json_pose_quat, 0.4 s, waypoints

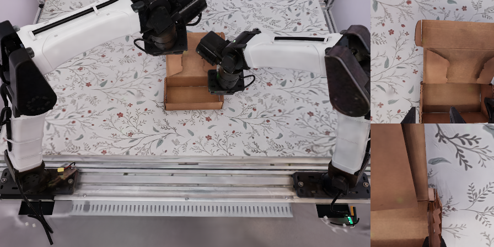R 290 -109 42, 23 1 -97, 3 -100 0, 8. L 323 52 198, 48 -4 -88, 6 -99 8, 34. Camera -179 13 750, 45 -1 -90, 1 -100 2
{"right": {"position": [0.290, -0.109, 0.042], "rotation": [0.001, -0.993, -0.017, -0.114], "gripper": 0.008}, "left": {"position": [0.323, 0.052, 0.198], "rotation": [0.032, 0.968, 0.039, 0.246], "gripper": 0.034}}

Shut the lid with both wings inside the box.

{"left": {"position": [0.382, 0.062, 0.187], "rotation": [-0.029, 0.973, 0.012, 0.229]}}
